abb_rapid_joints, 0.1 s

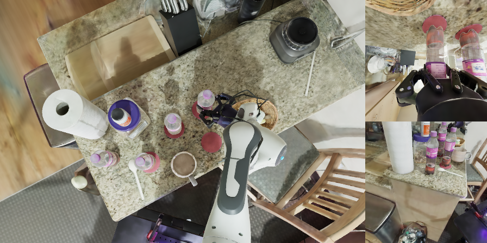R joints -23 21 18 -101 65 126 -109, 733 66 147, 42 74 -53, -87 49 0, 59. Camera 487 80 1079, 16 5 -99, 28 -96 0
MoveAbsJ [-23.4,21.4,17.9,-100.6,64.5,126.3,-108.9], vmax, fine, tool0;
g_MoveTo 58.6;

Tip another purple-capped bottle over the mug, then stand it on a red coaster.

MoveAbsJ [-23.8,21.6,18.3,-100.3,66.2,125.7,-109.7], vmax, fine, tool0;
g_MoveTo 18.9;
